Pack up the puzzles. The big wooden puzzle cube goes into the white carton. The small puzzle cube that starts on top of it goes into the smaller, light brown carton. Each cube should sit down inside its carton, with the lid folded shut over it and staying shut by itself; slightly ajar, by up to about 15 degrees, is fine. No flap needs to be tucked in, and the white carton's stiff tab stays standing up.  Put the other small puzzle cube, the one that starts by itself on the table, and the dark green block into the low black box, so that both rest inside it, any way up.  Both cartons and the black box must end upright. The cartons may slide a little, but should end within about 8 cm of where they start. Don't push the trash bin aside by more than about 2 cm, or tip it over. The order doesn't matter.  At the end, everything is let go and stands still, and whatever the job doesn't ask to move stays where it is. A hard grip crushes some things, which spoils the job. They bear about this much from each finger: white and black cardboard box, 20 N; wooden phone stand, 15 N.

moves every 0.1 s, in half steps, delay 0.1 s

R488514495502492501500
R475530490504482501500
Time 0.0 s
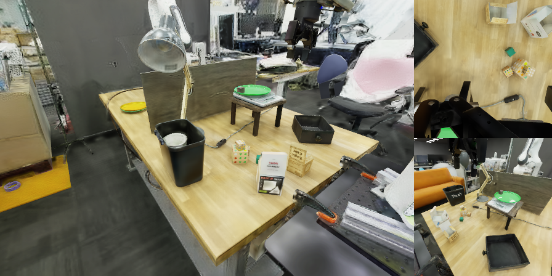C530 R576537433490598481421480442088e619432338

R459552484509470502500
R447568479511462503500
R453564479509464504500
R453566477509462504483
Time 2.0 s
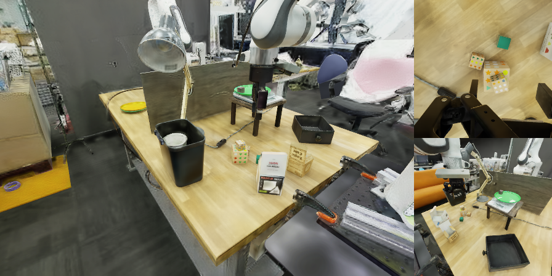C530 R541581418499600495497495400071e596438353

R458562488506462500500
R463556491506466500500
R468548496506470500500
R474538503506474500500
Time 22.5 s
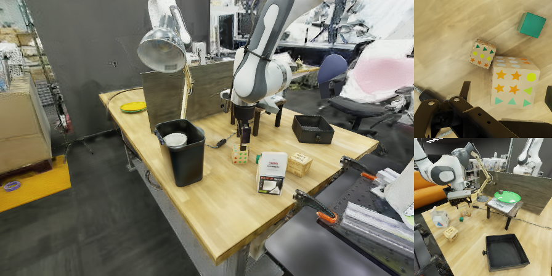C530 R531610421500600502499502400088e576454368

R487500483
R488498485
R490496484
R490498486
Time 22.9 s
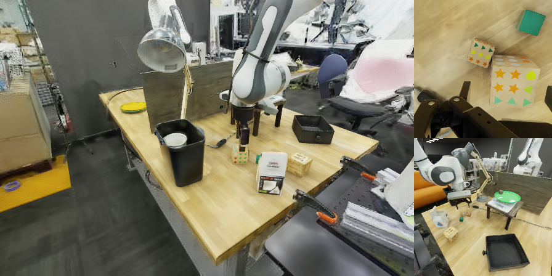C530 R530611420500600502497502400088e575454368

R496498491
R499498496
hold
R502498501
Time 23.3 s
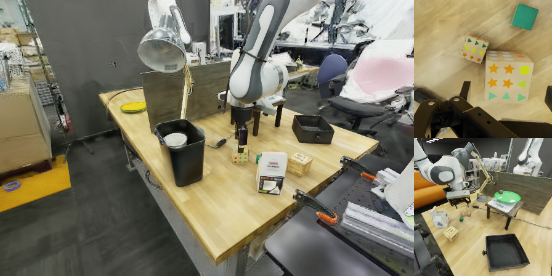C530 R529610418500600501496501400088e574454367

hold
hold
hold
R503506497498496501500
R505514497498494501500
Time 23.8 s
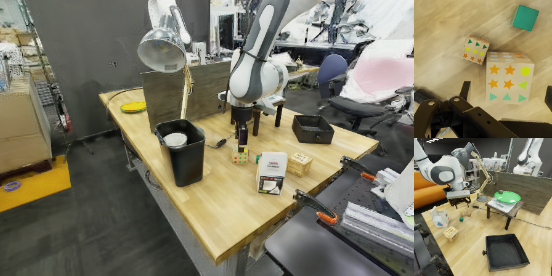C530 R529610419500600501497501400088e574454367

R505522497
R503530497
R502526499
R499520502
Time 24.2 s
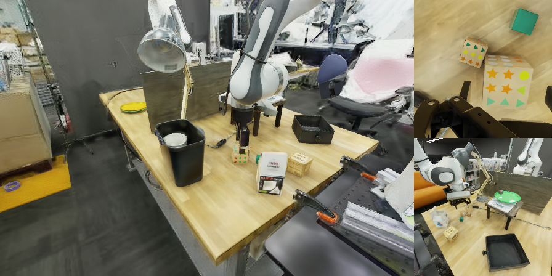C530 R530613418501600499499499400088e574455368

R495514505
R493510506
R495508505503500503460
R497506503502500501460
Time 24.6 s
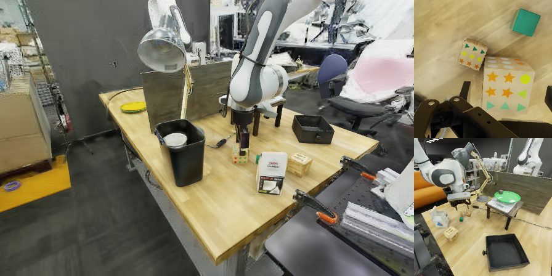C530 R530614418500600500499500400084e573456369

R498502501502500501460
R498500499500500500460
R499498498500500500460
R502498499500500500460
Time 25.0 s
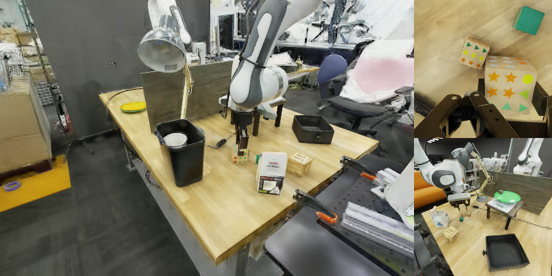C530 R530615418500600500499500400056e573457369

R502498499500500500460
R502498499500500500460
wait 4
R501480498
R501460498
R503436495500516500490
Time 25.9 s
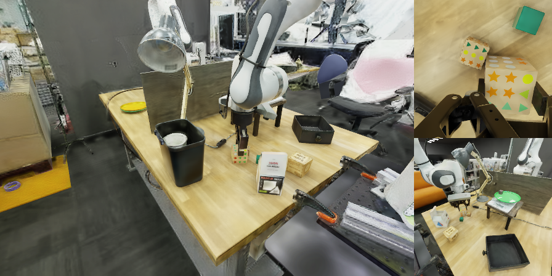C530 R529614419500600501499501400056e574456368

R508416490499528498490
R515412479498544499490
R517418469498552499490
R517428461498558499490
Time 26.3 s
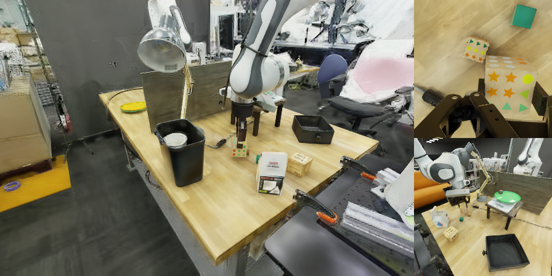C530 R529605420499600501484501401056e577451364

R518438458497560497490
R520444456497560497490
R521446455497562497490
R521448453498562499490
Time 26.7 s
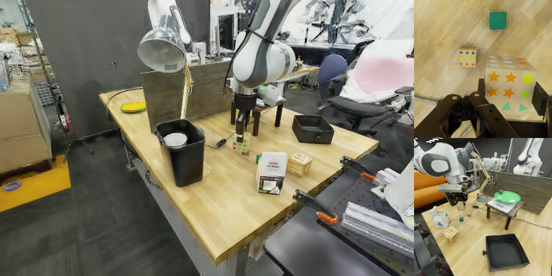C530 R531598416500600501457501410056e580446358

R523448453498562499490
R522450451498562499490
R524450450498562499490
R524452450498560499490
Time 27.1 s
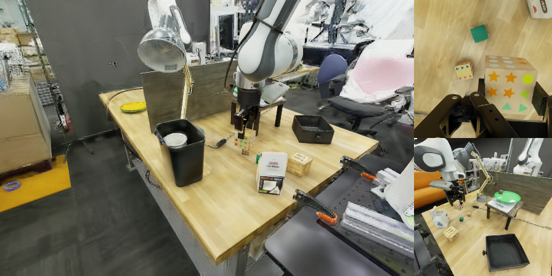C530 R533593412500600501432500426056e585442353

R526454450498560499490
R528456449498560499490
R528458447498560499490
R530460447499560498490
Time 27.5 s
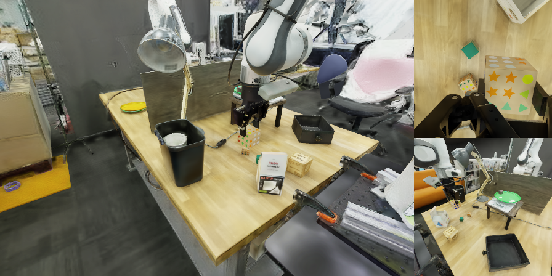C530 R536588407499600501414500449056e590438349

R529460445499560498490
R529464443498560499490
R529464443498560499490
R529468443498558499490
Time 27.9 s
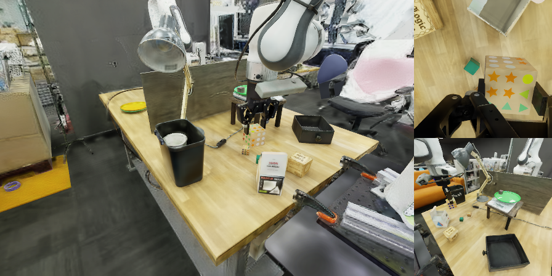C530 R539585401500600501403500475056e597436346

R529470445498556499490
R524476457498542499490
R522482459498538499490
R520486464498536499490
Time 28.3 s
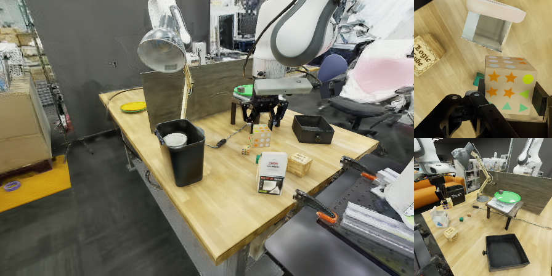C530 R541582396499600501400499498056e603434343

R520490464499534496490
R516490467499530496490
R515494469499524496490
R514498474499522498490
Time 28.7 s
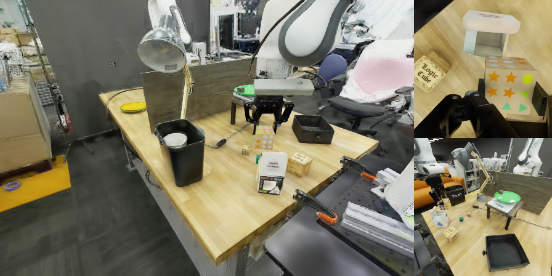C530 R543582393499600500401499512056e606433342

R514502476499520498490
R511502480499516498490
R509500485501512498490
R504496491502508499490
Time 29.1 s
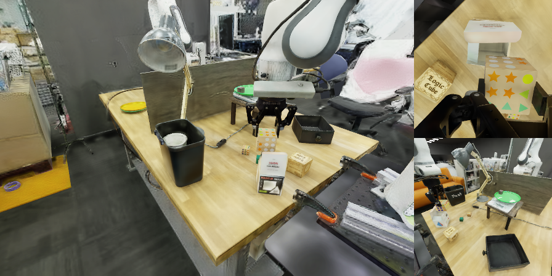C530 R544583390500600499402501519056e607433342

R502496493502506499490
R503494495
R503494495
R503494495
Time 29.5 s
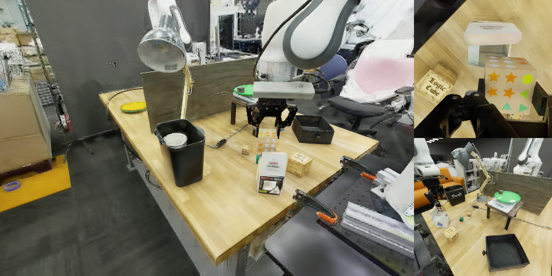C530 R545583390501600500402501521056e607433342

R501496496
R501496498
hold
hold
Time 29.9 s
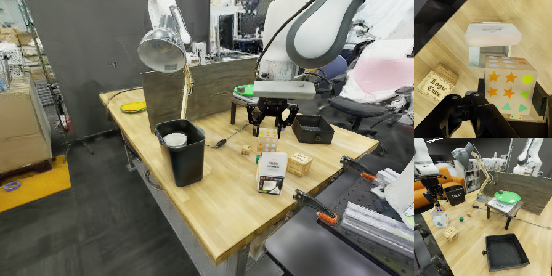C530 R545582389500600500402500522056e608433341

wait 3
R499504488
R496504476
R492506461
R487504452500498500490
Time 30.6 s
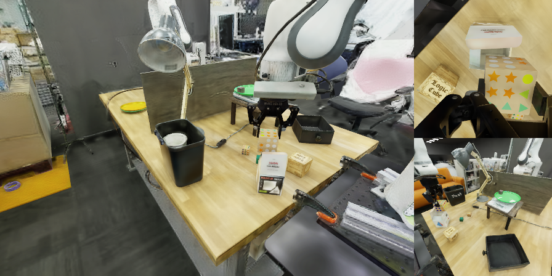C530 R545583388501600500402501522056e608433341

R486504448
R484502446
R486504454
R488506462501498502490
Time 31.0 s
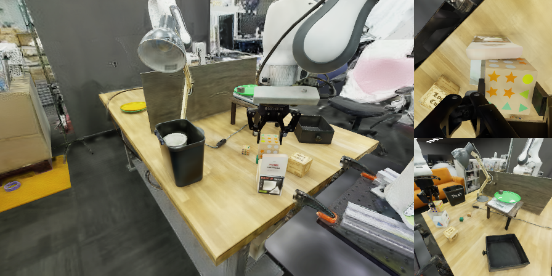C530 R543584380502600500402502521056e609433340

R493510481
R495514497
R498516509
R502520514
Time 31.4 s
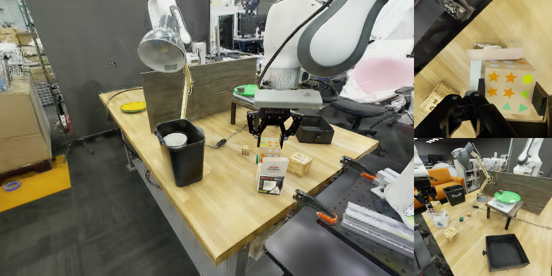C530 R543584378501600500402501520056e608433340

R508526514
R516528514
R521530511
R523528510
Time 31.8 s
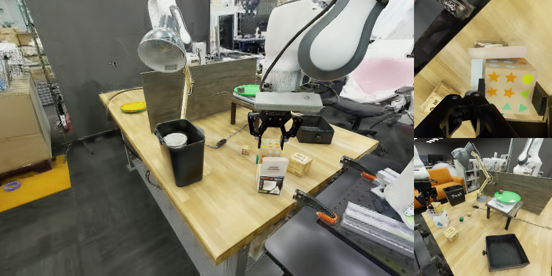C530 R545587379501600500402501522056e607433340

R519522510
R515520511
R511522512
R511522512
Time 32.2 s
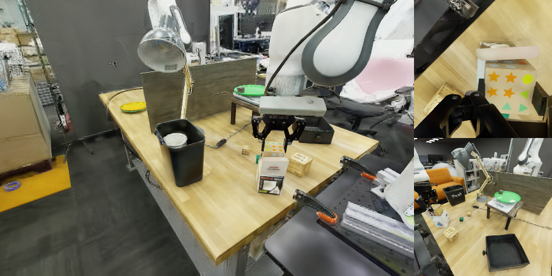C530 R547589379501600500402501522056e606433341

R507526513
R505528513
R503526512
R503520512
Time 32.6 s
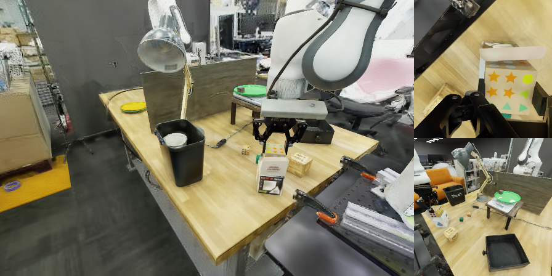C530 R548591379501600500402501521056e604433342

R501516510
R498512509
R498510509
R498508509
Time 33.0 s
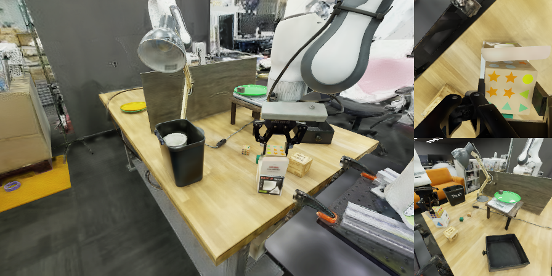C530 R548592379501600500402501521056e602434342

R498508509
R498506507
R497504505
R497502503
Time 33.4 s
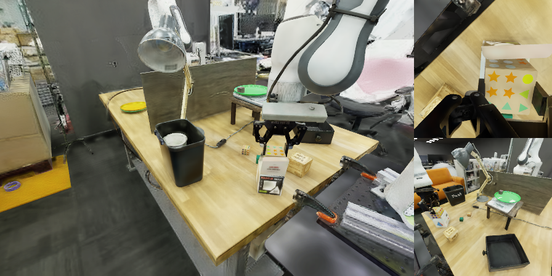C530 R548593380501600500402501520056e601434342

hold
hold
hold
hold
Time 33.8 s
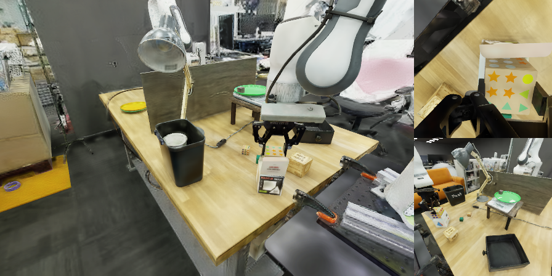C530 R548593380501600500402501520056e600434343

hold
R501502502
R499506504
R499510504
R499516504
R501518504
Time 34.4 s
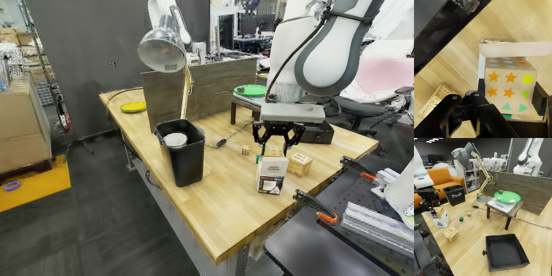C530 R548594381500600500402500521056e599435343

R501520504
R501520502
R499520502
R499520502
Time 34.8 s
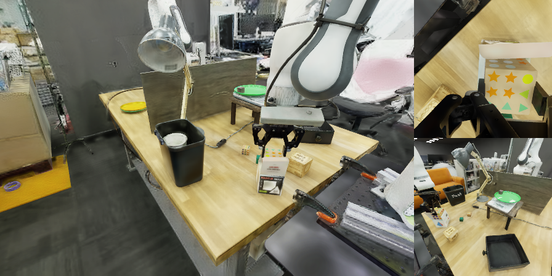C530 R548596381500600500402501521056e595436344

R499520502
R501522502
R501522502
R501520502
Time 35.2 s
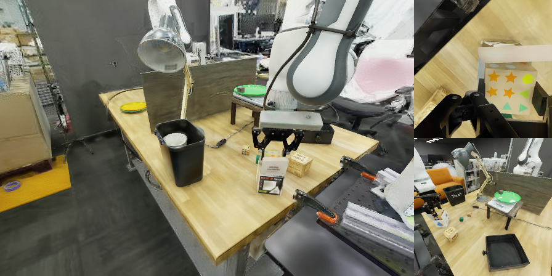C530 R548599381500600500402501521056e592437344

R500520500
R500520500
R500520500
R500520500
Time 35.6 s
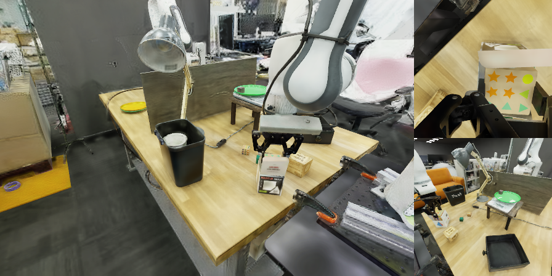C530 R548601380501600500402501520056e589438346

R498520501
R498520501
R498520501
R500522500
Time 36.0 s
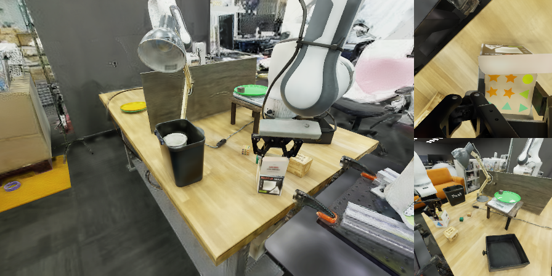C530 R548604380501600500402501520056e586440347

R500516500
R501512502
R499506502
R499502502501498502514
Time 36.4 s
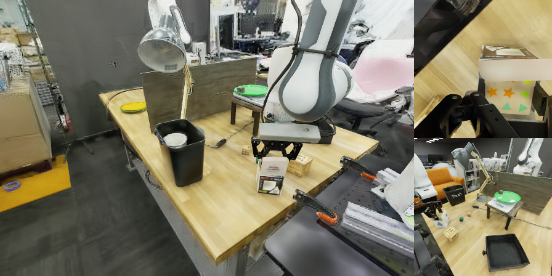C530 R548606380501600500402501520056e584441348

R499500502501498502511
R501500502500500500510
hold
hold
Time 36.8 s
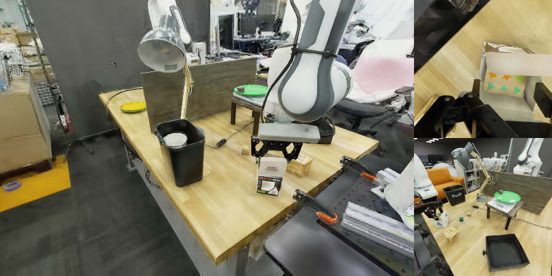C530 R548606380500600500402500520066e583441349

hold
hold
hold
hold
